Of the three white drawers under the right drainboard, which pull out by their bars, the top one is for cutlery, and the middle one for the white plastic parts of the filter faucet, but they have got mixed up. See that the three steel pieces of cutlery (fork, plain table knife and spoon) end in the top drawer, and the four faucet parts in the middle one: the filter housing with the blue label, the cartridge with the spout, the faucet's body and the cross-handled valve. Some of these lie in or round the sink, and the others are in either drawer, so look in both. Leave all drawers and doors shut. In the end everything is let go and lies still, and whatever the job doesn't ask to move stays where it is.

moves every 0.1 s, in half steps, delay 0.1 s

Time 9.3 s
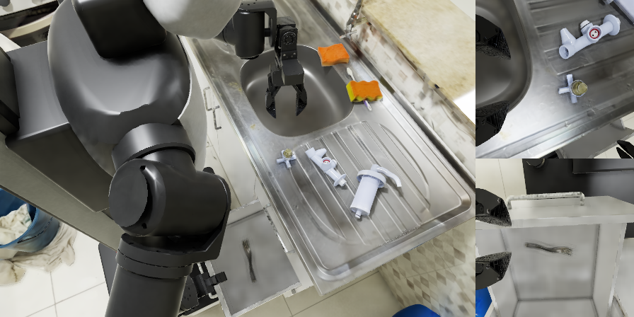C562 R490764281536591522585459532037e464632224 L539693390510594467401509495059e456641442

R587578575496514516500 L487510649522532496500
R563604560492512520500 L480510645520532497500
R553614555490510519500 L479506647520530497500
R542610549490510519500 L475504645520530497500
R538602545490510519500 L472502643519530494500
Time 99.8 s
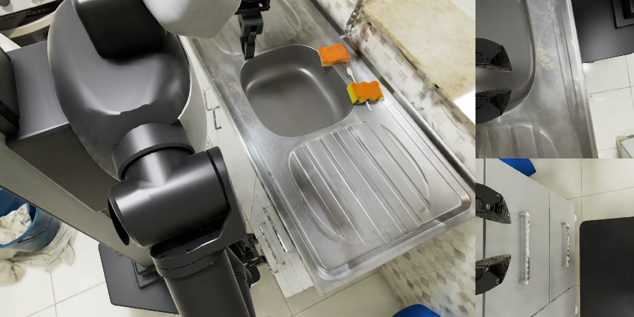C562 R521767303539591516460501592046e504644236 L509683439493599508479491597022e445604463

R465492486
R472502490
R479504489
R480504492
R480506492
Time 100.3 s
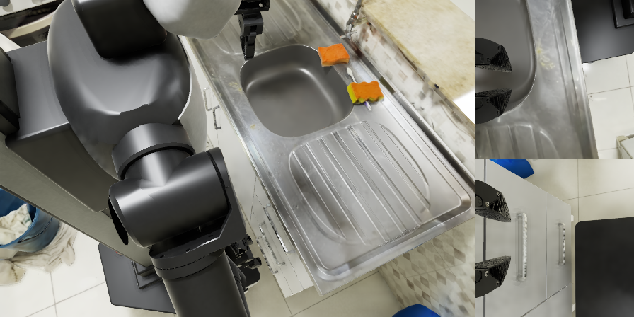C562 R517765302539591516460501592049e503643234 L509683439493599508479491597022e445604463

R485504494
R491502495
R495502497
hold
hold
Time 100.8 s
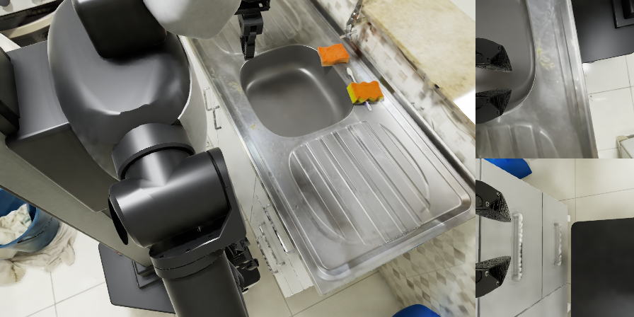C562 R516765301537591516459501591049e503643233 L509683439493599508479491597022e445604463

hold
hold
hold
hold
hold
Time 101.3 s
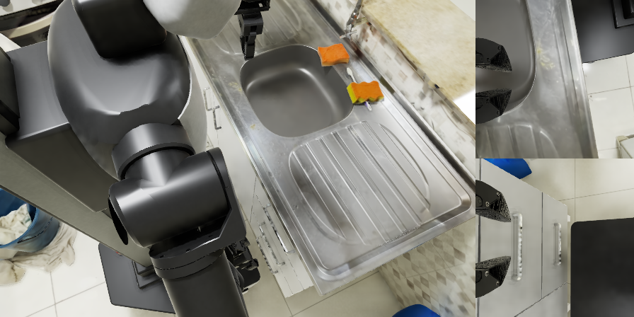C562 R515765301537591516459501591049e503643233 L509683439493599508479491597022e445604463

hold
hold
hold
hold
hold
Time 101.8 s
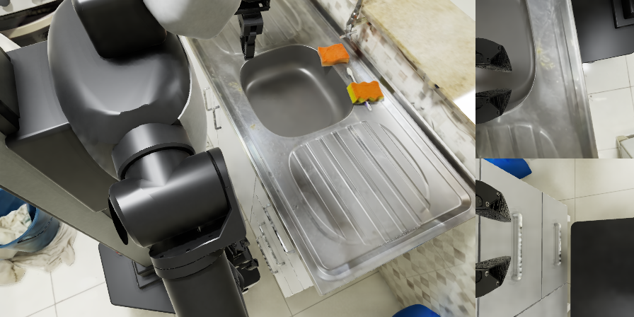C562 R515765301537591516459501591049e503643233 L509683439493599508479491597022e445604463

done
